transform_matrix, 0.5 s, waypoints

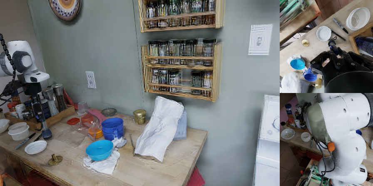R 354 279 146, 1 -1 -100, 51 86 0, 28. Camera -84 -595 521, 78 52 -34, 53 -85 -9
matrix: -0.860 0.510 0.013 0.354 0.510 0.860 -0.012 0.279 -0.017 -0.004 -1.000 0.146; gripper: 0.028

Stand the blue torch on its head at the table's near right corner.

matrix: -0.828 0.561 -0.001 0.341 0.561 0.828 -0.004 0.124 -0.001 -0.004 -1.000 0.203; gripper: 0.016
